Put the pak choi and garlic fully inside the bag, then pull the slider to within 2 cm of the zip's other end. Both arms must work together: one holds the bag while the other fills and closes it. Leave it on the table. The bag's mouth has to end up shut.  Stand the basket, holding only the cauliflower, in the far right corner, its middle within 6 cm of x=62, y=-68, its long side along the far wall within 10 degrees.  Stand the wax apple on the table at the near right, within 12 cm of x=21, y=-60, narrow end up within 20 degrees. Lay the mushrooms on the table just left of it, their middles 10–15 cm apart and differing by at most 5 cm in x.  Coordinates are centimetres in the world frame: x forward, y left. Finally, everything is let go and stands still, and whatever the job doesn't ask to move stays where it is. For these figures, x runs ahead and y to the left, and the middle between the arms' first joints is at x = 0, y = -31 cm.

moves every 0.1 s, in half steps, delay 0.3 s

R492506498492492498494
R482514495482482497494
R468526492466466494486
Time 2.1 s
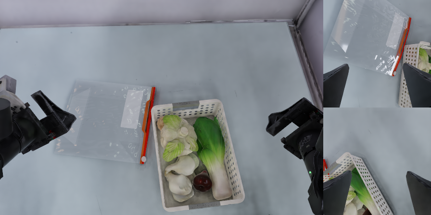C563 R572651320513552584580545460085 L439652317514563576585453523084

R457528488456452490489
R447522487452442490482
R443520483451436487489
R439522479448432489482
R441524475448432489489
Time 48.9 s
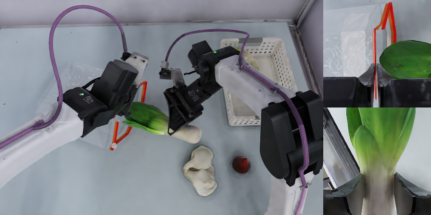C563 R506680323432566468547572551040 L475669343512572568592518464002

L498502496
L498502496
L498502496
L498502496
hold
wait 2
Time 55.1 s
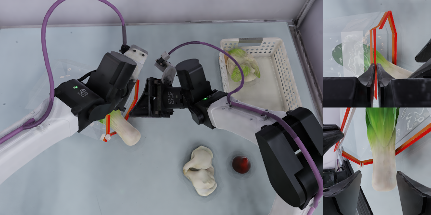C563 R483671335410541516543583534055 L472661344507571570589527464002

R630504541496506456490 L465420520501502490499
R632512549498506452494 L467418516501504490499
R634526551499508448490 L469422514499506490499
R638538551495510446493 L467426514496506492499
R640538551495510444490 L469434510496508494499
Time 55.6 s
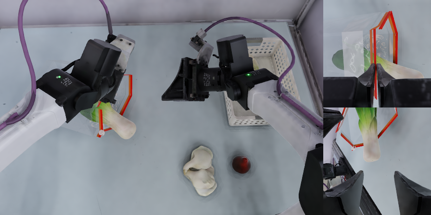C563 R506660344417551523556575535044 L465654346509572569592521466002

R639532555497510444494 L472440509496508494499
R641532553499510444489 L484464503496508498499
R644536549499512446492 L492480500498508500499
R646540547499512446487 L500490500498508502499
R648544548497512446491 L502492502500506502499
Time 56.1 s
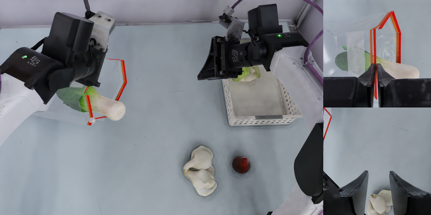C563 R530662361437570532577555532031 L459643349513572568593515467002

R648542552499512446486 L502490504
R648542552499512446491 L502488506
R646540549501514448491 L500490506
R644536549501514448500 L502492506
R618530538500512456493 L500498504
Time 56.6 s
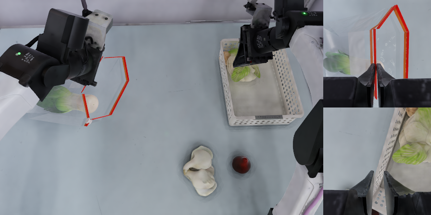C563 R557669374461583539591531526011 L459643348514573567592514465002

R597522527498510462495 L500502504
R558514509497506474500 L500504504
R534506500497504482500 L500504502
R518504493497502488500 L500506502
R512502493496502492500 L502506502
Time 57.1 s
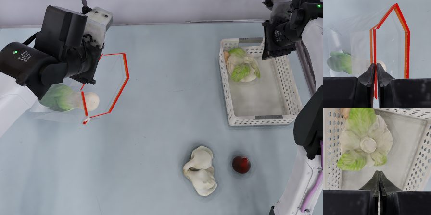C563 R577674384482588543597510521000 L459641349515572567592515464002

R510502493496504492500 L500506502
R510502493496504494500 L500504502
R508502492496504494500
R504502494
R502500496
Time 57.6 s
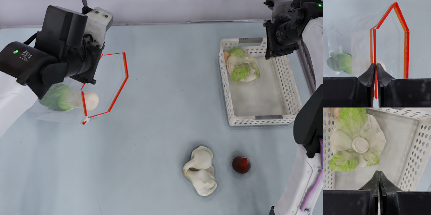C563 R579675384485589543598506521000 L459641349515573567592515463002

hold
hold
hold
hold
hold
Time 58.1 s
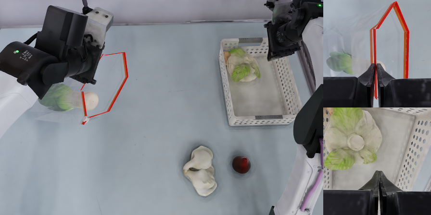C563 R580675383487590541598505520000 L459642349515573567592515463002

R501516522506502502500
R506534540512504505500
R507554562518506505500
R508572577520508505500
R508578571518508507500
R503584566514506507500
R499582562510504506500
R491580560508502504500
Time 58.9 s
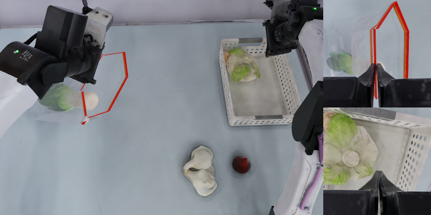C563 R581681391488587548598503518000 L459642349515573567592515463002

R481580557508502504500
R464548546510502505500
R448518537512502503500
R432494529514500501500
R427492520512500501500
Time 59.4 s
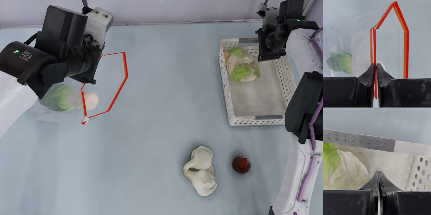C563 R581699398488587548599505515000 L459642349515573567592515463002

R432496505508502502500
R440500491
R451498474500504502500
R458492462498504500500
R462492450496502500500
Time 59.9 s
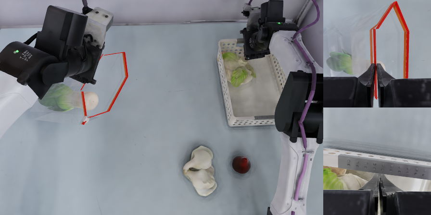C563 R568700401487585551599505517000 L459642349515573567592515463002

R469494442494502500500
R479492437494502500500
R487492433494502500500
R493490432494502500500
R493490432494500500500
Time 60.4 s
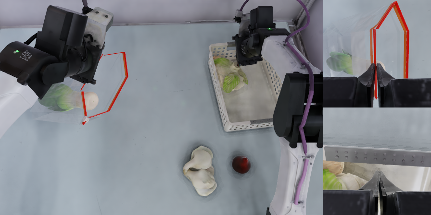C563 R564700393488587547599505516000 L459642349515573567592515463002

R491490433494500500500
R491490435
R490488453498500502500
R494474470504500502500
R499458488508500502500
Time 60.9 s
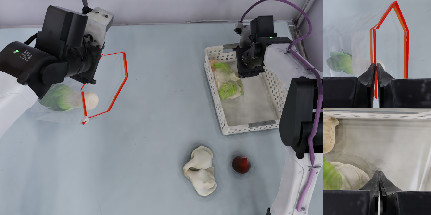C563 R564701379490591540599504515000 L459642349515573567592515463002

R504448500512500503500
R507436512516500505500
R507450510512500503500
R504460508510498503500
R502464508508498502500
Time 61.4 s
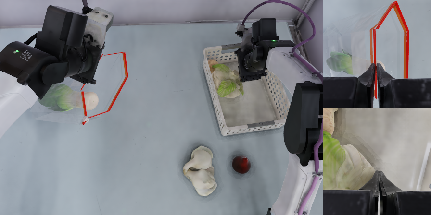C563 R564697378490590543599504515000 L459642349515573567592515463002

R502466506508498502500
R502466506508498502500
R502468506508498502500
R500470506508498502500
R500476506508498502500
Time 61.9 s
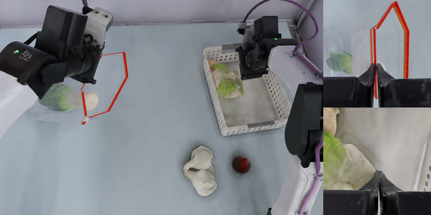C563 R565695378490589544599504515000 L459641349515573567592515463002

R498486504
hold
R498508500
R500510500
R500508500
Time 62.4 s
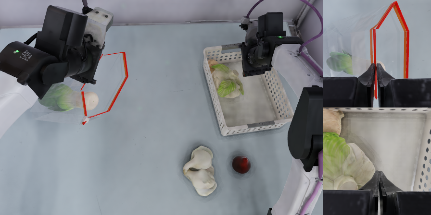C563 R565691379488588547599505516000 L459641349515573567592515463002

R500510500
R500508500
R500510500
R500510498
R500510496
R500512494
R500512494
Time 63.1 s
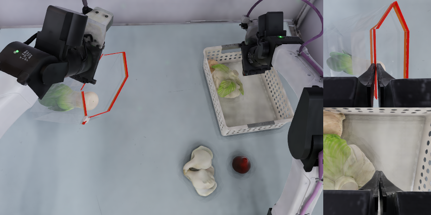C563 R565691380488587548599504516000 L459641349515573567592515463002

R500510494
R500506496
R500502504504490504514
R502498508510482506508
R503490520521464513516
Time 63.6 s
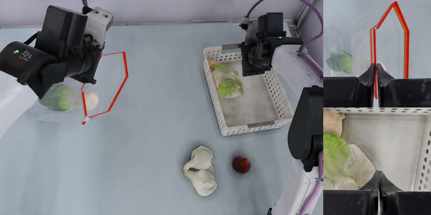C563 R565691380488587548599505516000 L459641349515573567592515463002

R502478532533450518507
R498464544545438522519
R493452550553430525513
R485448551555426527520
R479448549555424527512
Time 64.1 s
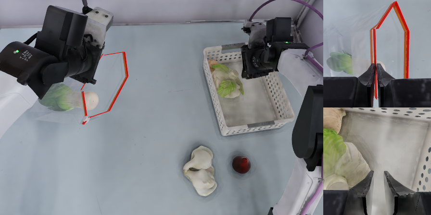C563 R567693381474582551594510532019 L459641349515573567592515463002

R476460539545434522512
R476472535537446518505
R477474527525462513500
R479474521520476509500
R485474517514484507500
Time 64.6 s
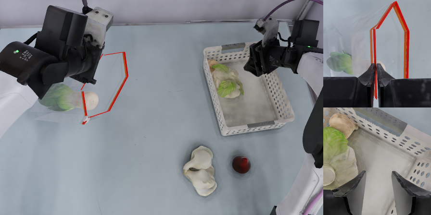C563 R568688387444562555574509566043 L459641349515573567592515463002

R489480515510490505500
R491484514508492504500
R493484514506494504500
R495488512504496504500
R496494506
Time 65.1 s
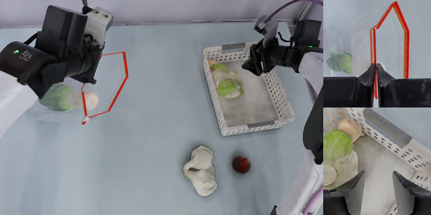C563 R566686388439558554569506572043 L459641349515573567592515463002

hold
R500506498
R500504498
R500504498
hold
